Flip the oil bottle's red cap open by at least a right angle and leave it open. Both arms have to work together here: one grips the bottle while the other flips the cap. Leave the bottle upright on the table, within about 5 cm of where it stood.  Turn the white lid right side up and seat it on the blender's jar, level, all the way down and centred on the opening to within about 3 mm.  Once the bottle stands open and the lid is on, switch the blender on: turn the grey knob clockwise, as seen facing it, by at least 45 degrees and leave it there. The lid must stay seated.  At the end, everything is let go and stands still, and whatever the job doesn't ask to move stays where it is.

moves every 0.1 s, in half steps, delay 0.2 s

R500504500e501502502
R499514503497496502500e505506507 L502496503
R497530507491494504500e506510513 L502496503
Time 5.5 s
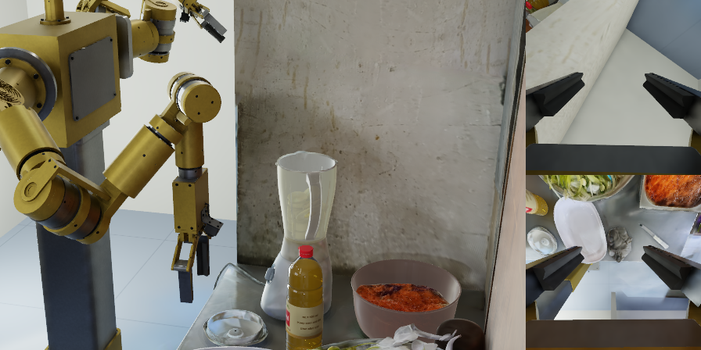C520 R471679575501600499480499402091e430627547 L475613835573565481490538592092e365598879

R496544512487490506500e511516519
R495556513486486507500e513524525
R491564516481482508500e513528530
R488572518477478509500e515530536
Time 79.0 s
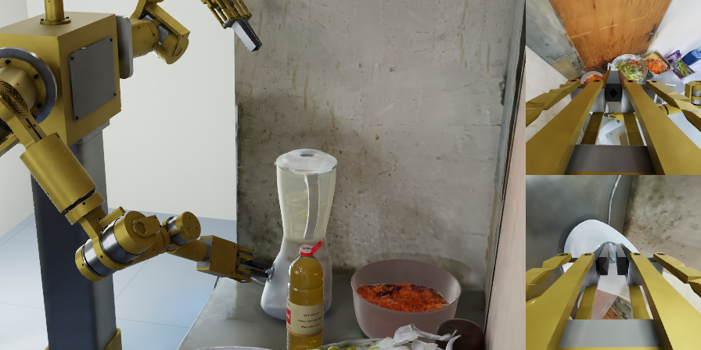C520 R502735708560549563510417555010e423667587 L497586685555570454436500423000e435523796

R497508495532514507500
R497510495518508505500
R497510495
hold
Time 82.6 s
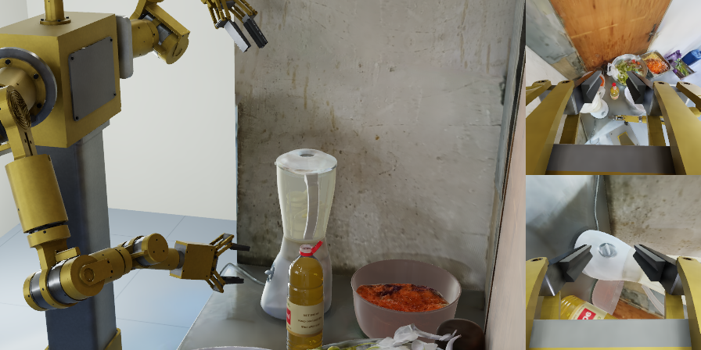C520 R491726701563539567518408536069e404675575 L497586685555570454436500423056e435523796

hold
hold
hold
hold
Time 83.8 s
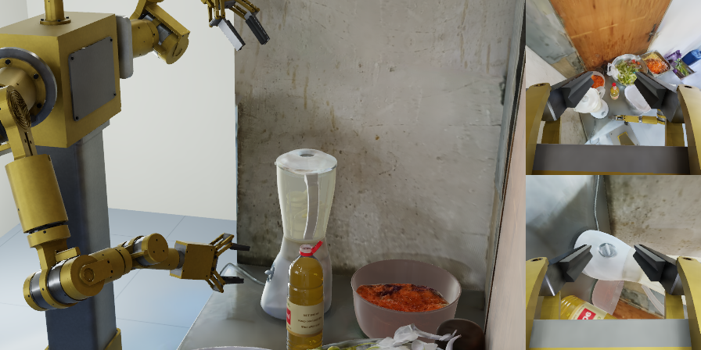C520 R491726701563539567518408536069e404675575 L497586685555570454436500423069e435523796

hold
hold
hold
hold
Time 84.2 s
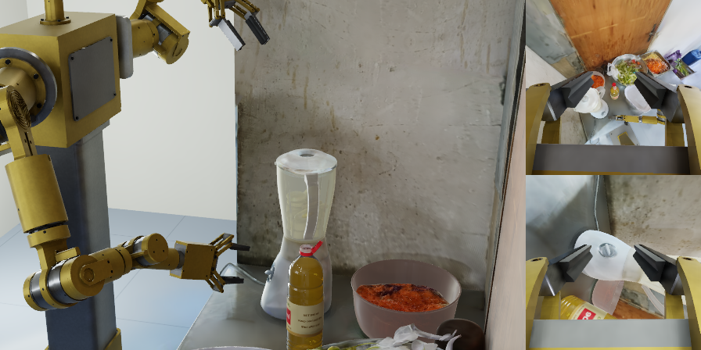C520 R491726701563539567518408536069e404675575 L497586685555570454436500423069e435523796

done
